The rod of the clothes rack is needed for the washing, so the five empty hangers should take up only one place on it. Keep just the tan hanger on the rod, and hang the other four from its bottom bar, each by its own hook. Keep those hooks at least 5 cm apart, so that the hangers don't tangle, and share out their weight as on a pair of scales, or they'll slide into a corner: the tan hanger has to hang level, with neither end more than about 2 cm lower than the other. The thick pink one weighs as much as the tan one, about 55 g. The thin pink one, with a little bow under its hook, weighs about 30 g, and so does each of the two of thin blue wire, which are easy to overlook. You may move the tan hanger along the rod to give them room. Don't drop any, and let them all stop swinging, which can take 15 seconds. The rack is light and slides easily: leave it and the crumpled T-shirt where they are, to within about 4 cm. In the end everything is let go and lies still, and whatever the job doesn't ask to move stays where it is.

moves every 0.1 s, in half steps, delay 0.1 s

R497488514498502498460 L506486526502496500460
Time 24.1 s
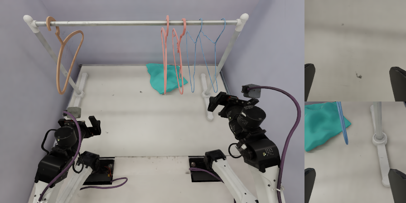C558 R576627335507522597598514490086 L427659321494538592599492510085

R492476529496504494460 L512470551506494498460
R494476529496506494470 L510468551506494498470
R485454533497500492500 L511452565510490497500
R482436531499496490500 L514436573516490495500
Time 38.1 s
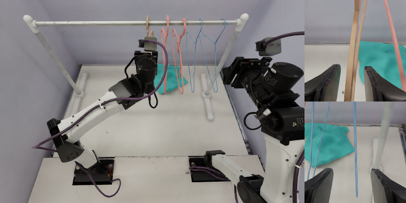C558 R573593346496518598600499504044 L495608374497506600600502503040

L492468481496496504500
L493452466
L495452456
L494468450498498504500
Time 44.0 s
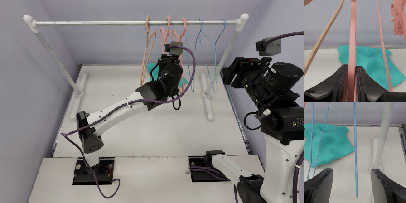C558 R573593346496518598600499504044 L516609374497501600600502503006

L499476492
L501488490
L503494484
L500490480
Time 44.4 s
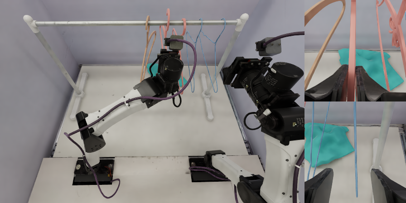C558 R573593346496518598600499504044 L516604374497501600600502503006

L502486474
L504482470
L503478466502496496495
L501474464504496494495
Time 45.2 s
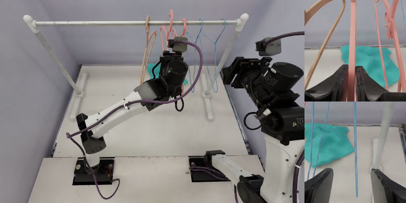C558 R573593346496518598600499505044 L517602368497502600600505503006

L487474463503496492495
L485474463504498494495
L485474461504498494495
L483474461502498494495
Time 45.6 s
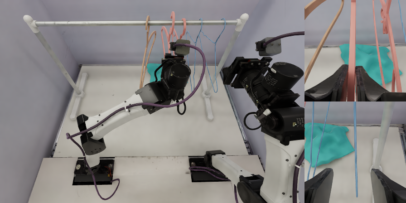C558 R573593346496518598600499505044 L519602365497502600600505503006

L483472463503498492495
L482474469502498494495
L482476473502498494495
L480476477502498494495
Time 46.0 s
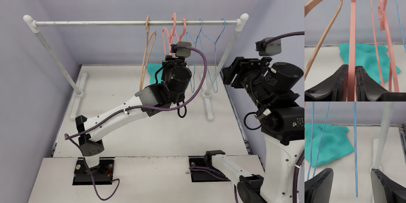C558 R573593346496518598600499505044 L519601362498502600600505502006

L480478479502496494495
L480478479502496494495
L480478479502498494495
L482480481502498494495
L487486489
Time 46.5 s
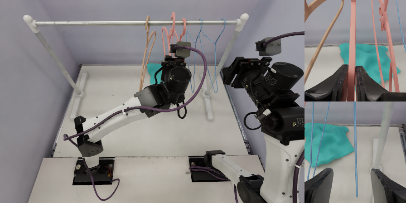C558 R573593346496518598600499505044 L518599361498501600600503502006

L494498496
L504512504
L510516505
L510514505
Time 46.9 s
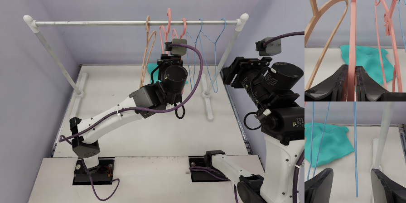C558 R573593346496518598600499505044 L515596359496500600600501504006

L510512503
L510512503
L510510503
L508510503
L508510503
L508508503
L506508504
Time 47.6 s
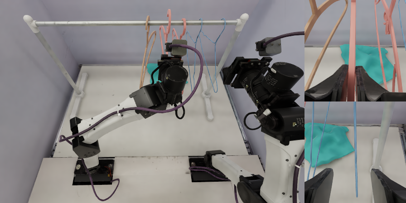C558 R573593346496518598600499504044 L516597359496501600600501504006

L504504502
hold
L498496500
L498496500
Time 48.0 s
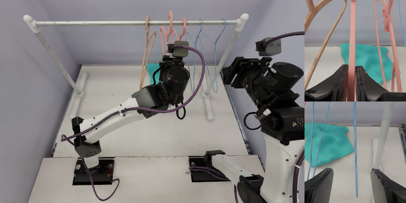C558 R573593346496518598600499505044 L517598360496501600600502504006

L495512486500502496495
L492528475497504492495
L487544459495506492495
L476530446497508486495
L465516439500510480495
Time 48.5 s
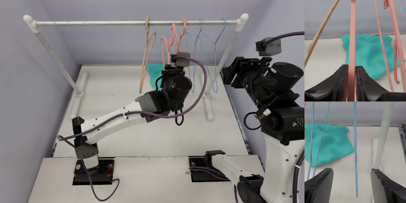C558 R573593346496518598600499505044 L518610357499506600600509501006

L459514437500510476495
L463520439500512476495
L471528440498514478495
L480518455500512480495
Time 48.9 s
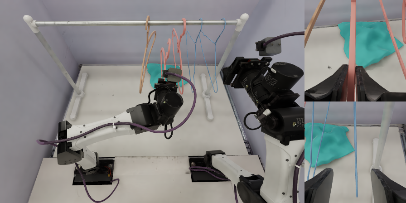C558 R573593346496518598600499505044 L514619347505508600600507495006

L487524457501518482495
L487528457501524484495
L487524459501524484495
L489524459501530486495
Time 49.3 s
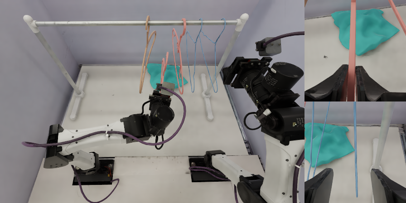C558 R573593346496518598600499504044 L511629341513511599599507486006

L491526463503534486495
L491530465503534490495
L491534465503542492495
L493530464505548492495
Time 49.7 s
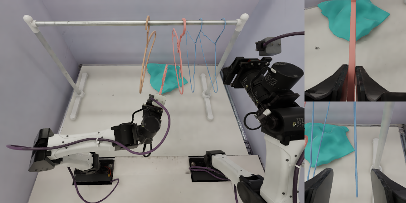C558 R573593346496518598600499505044 L508639335527513595596505472006

L489534463507556491495
L487526467509558491495
L490514469509560489495
L492508469511560489495
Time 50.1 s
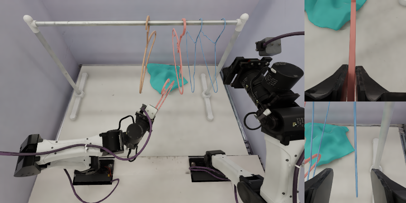C558 R573593346496518598600499504044 L504651329549515586586506450006

L487506463511560489495
L483508459511562491495
L477502458513558489495
L470498456513554487495
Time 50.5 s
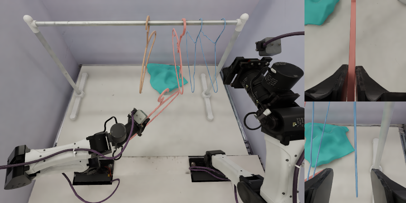C558 R573593346496518598600499505044 L498658325568515572572504431006

L472496452513550489495
L474496452513546491495
L476498452511544493495
L476504450510542495495
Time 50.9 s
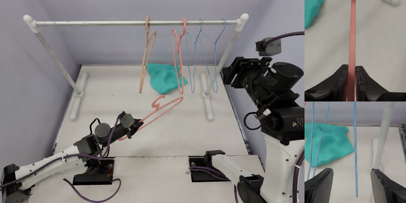C558 R573593346496518598600499505044 L491660321580509559559502419006

L472506452510538495495
L468504452510536495495
L465502461511532493495
L463500465511528493495
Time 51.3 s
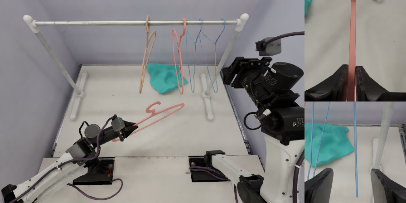C558 R573593346496518598600499505044 L484661316587505549549501413006

L466500471512524495495
L470496470512524495495
L472496474512522497495
L472498478510520497495
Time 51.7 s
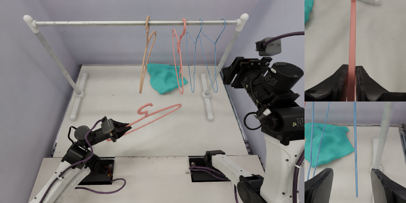C558 R573593346496518598600499505044 L476661315589499546546504411006

L473494482512518497495
L473490486514518497495
L470486496516514497495
L464484507518510499495
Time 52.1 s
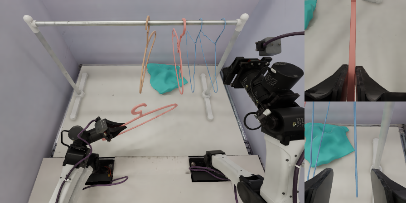C558 R573593346496518598600499504044 L470662316589497545545505411006

L465490515514508501495
L468494521510506501495
L473494520510506501495
L475490520510506501495
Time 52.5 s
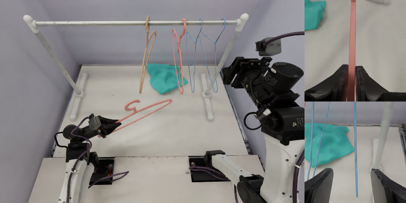C558 R573593346496518598600499504044 L463662321589495546546505412006

L478488522512504503495
L480486524512502503495
L480486530512502503495
L479486536510500503495
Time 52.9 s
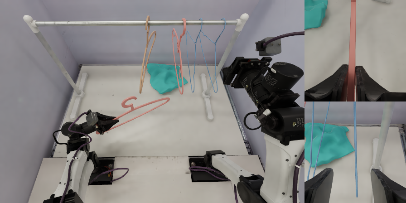C558 R573593346496518598600499505044 L460663325589495545545504411006

L474488548508500501495
L472482558508498501495
L472474572508500501495
L472470582508500503495
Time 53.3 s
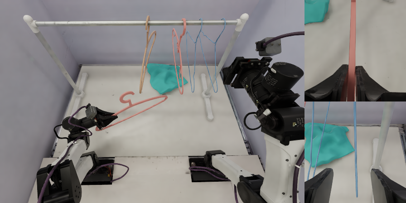C558 R573593346496518598600499505044 L457666333589496545545496411006

L476470574508500503495
L480476578504500504495
L486480579502502502495
L487480589500504502495
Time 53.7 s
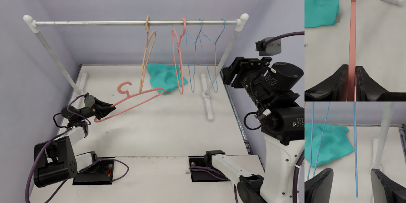C558 R573593346496518598600499505044 L453663345589496545545495411006

L497482592498508502495
L505478592498510502495
L509476588500510504495
L513474587500512504495
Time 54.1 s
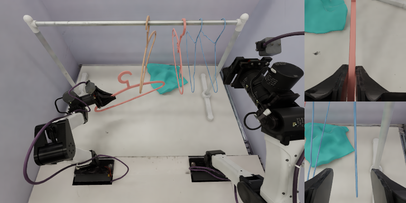C558 R573593346496518598600499505044 L452660359591497541541493409006

L517474585500514504495
L520474581500514504495
L522474573500514504495
L521476561500514504495
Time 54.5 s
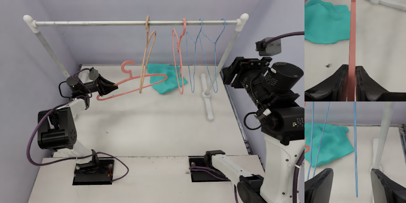C558 R573593346496518598600499505044 L455656373594499535535494406006

L518480551500512504495
L513486537500510504495
L512490527502508504495
L510490521504508502495
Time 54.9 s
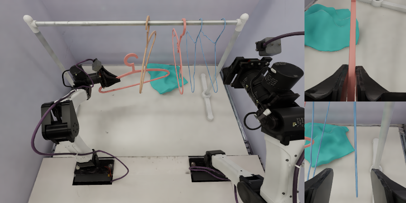C558 R573593346496518598600499505044 L457652381595500531531494405006

L510488519504508502495
L509486517506508502495
L507482515506508504495
L509480513508508503495
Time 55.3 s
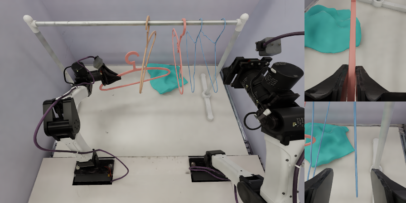C558 R573593346496518598600499505044 L457652385595500530530494405006

L509482513508508503495
L509490509506506502495
L506494506504506502495
L506494502504506502495
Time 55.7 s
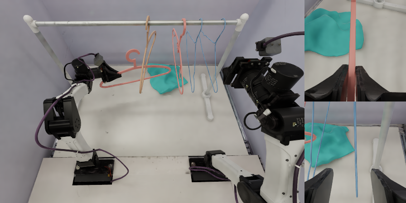C558 R573593346496518598600499505044 L458650387596501528528496404006

L504492500504506502495
L504492500506506502495
L506492500506506502495
L504494500506504502495
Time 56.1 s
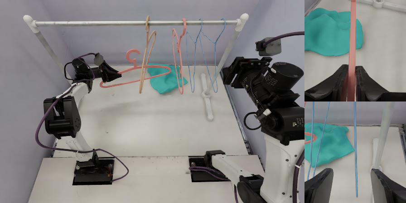C558 R573593346496518598600499505044 L458650387596501528528496404006

L504496498
hold
hold
hold
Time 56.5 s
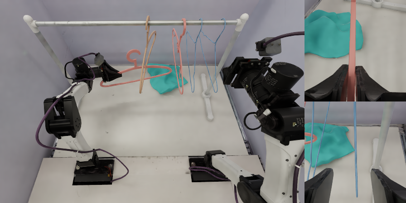C558 R573593346496518598600499505044 L459650387597501526526498403006

hold
L515496507498502498495
L529496514
L542496521498506498495
L546498524498506498495
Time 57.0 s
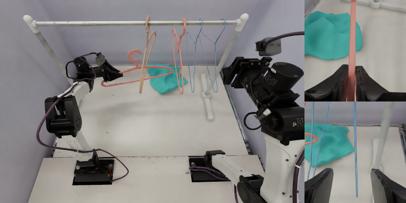C558 R573593346496518598600499505044 L461649387597501524524498403006

L542498529498504498495
L536498529498502500495
L528496528500500500495
L524498524500500500495
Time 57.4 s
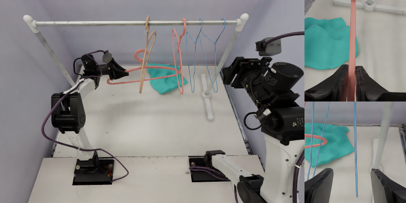C558 R573593346496518598600499505044 L469649390599500517517499401006

L516510523
L514520521
L512524521498496500495
L512522519
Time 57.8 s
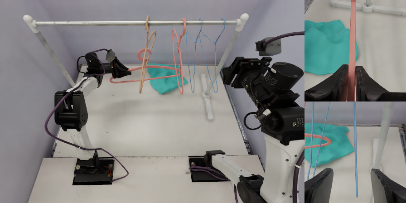C558 R573593346496518598600499505044 L472650392599501515515498401006

L512520519
L514518519504496500495
L514518519506496500495
L514518519506496500495
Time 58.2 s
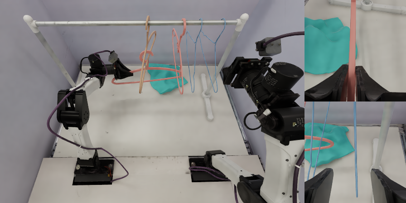C558 R573593346496518598600499505044 L474654393599501514514496401006

L511518517506494500495
L509518515506494500495
L507520513506494500495
L505524512504494500495
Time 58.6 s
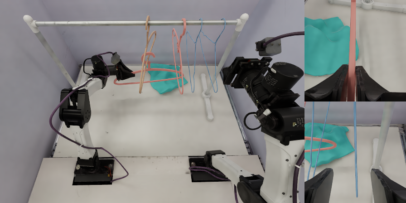C558 R573593346496518598600499505044 L476656394599501513513498401006

L503526510
L500528506500494498495
L500530504498494498495
L500526504498494498495
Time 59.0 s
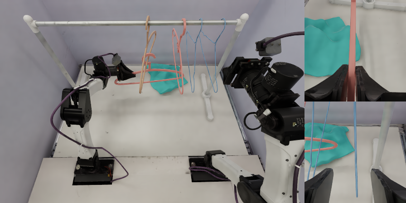C558 R573593346496518598600499505044 L477658394599500513513500401006

L498522500496494500495
L498516494494494500495
L498514494494494500495
L498510496494494498495
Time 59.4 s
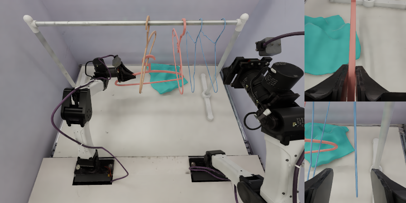C558 R573593346496518598600499505044 L477661394599500513513499401006

L498504498496494498495
L498504498498494500495
L498504498496494500495
L498504500496494500495
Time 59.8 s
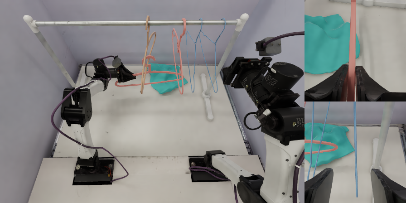C558 R573593346496518598600499505044 L477661393599500513513500401006

L498504498496494500495
L498504498496496500495
hold
hold
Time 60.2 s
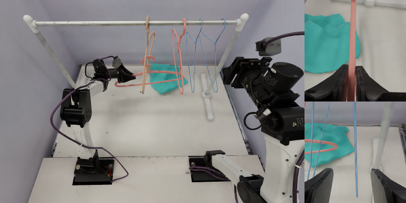C558 R573593346496518598600499505044 L477661393599500515515499401006

hold
hold
hold
hold
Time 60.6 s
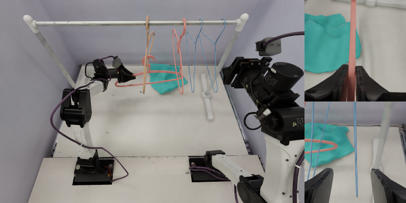C558 R573593346496518598600499505044 L477661393599500515515499401006

R483492517504506502500 L500502498498500500514
R466486533508512501500 L500502498498500500512
R443488545508510503500 L500500494498500500527
R442490555508512503500 L498488494504502500517
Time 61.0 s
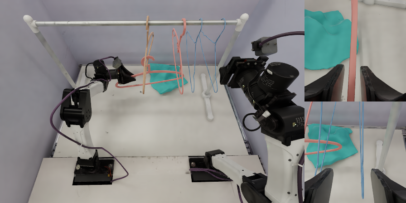C558 R568592347493516598600499507044 L477663393599501516516495401020

R447496560506514504500 L497484490506502500512
R462496547506514504500 L497482490508502499500
R457494541508512505500 L497472488508502499510
R451490540508510505500 L495458486510502499510
